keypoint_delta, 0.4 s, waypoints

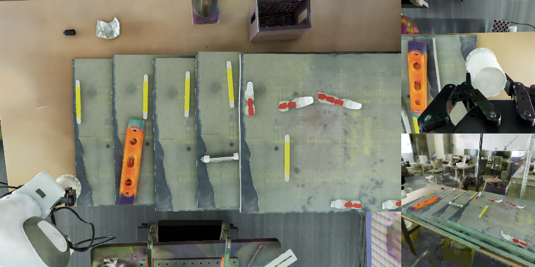R -350 895 -204, -1 100 -1, -100 -1 0, 56. Camera 1046, 1 100 -6, 100 -1 0

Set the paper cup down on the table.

R408518487505499502505501501
